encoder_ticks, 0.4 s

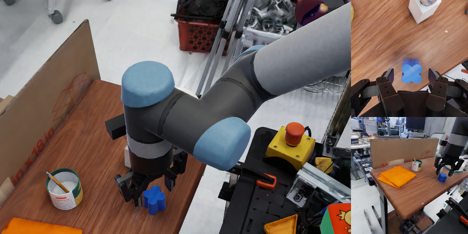R joints -192 -65 115 -140 -90 22, 550 20 50, 1 0 -100, -57 -82 0, 60. Camera 330 418 764, 27 -61 -74, -92 -40 0
-138,1307,3354,457,1025,2302,60

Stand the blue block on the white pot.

-138,1332,3361,426,1025,2308,60
